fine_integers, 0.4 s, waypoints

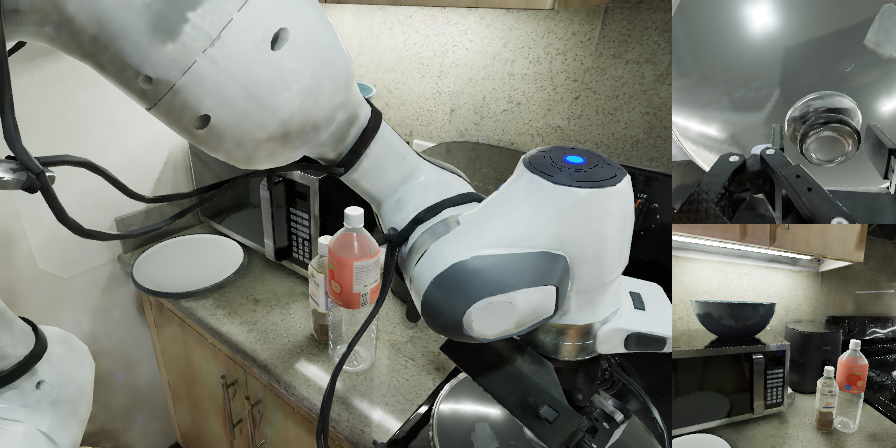R 427 -308 171, 24 -10 -97, 38 93 -1, 61. Camera -13 -332 618, 70 54 -46, 61 -79 0
42731,-30821,17116,5534,28307,-807,6126

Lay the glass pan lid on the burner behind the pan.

42832,-30767,17236,5517,28297,-799,6165
